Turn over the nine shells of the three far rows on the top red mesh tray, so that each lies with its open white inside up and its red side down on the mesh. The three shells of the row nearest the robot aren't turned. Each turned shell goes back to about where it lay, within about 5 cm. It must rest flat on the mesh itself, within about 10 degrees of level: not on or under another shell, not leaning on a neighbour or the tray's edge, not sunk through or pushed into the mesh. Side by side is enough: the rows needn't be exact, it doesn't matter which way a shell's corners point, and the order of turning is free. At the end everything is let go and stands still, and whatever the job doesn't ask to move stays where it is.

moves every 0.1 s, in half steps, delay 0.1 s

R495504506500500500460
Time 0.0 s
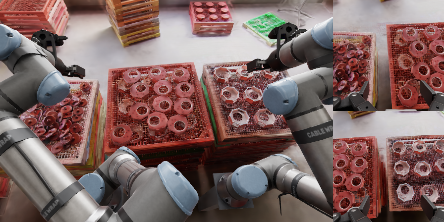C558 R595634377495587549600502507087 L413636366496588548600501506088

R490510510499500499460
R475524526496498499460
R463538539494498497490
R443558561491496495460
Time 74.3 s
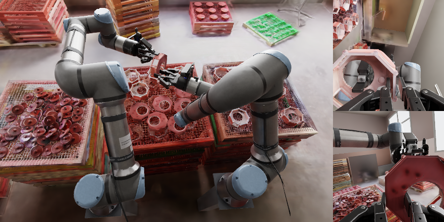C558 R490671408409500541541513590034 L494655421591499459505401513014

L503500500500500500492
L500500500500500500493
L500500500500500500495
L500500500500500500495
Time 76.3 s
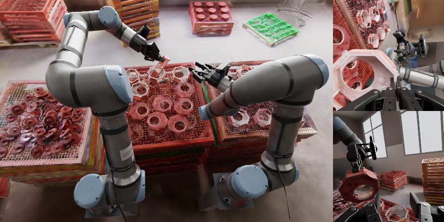C558 R540671424425500566566513574055 L501664420581546464538412472005

R588498522500518500500 L539726523607542614495
R551500512500510500500 L532744530604548620495
R527500506 L522742535593548611495
R513500504 L514730535578544603495
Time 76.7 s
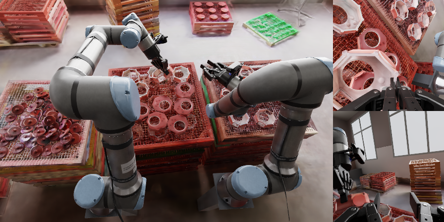C558 R553671427432500573572513568055 L506689420548585479559451436005

R506500503 L508688529559536580495
L504654523542526561495
L502608513525518540495
L500572508515510525495
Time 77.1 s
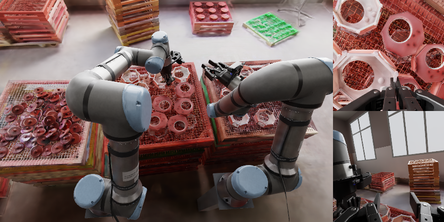C558 R555671428432500573573513567055 L507713424511599500557494418005

L500544503507506512495
L500526503503502506495
L500514500
L500508500
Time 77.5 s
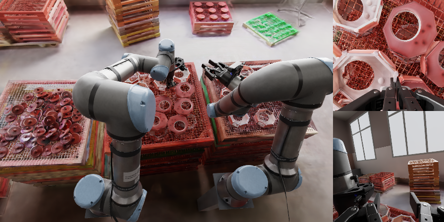C558 R555671428432500573573513567055 L507720425504600505555502416005

L500506500
L500506500
L500504500
hold
hold
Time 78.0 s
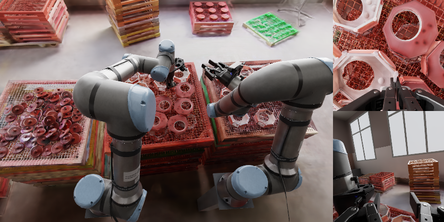C558 R555671428432500573573513567055 L507720425504600505555502416005

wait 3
L500504500
L499510499
L497524500
L497538500
L496548502
L497556503
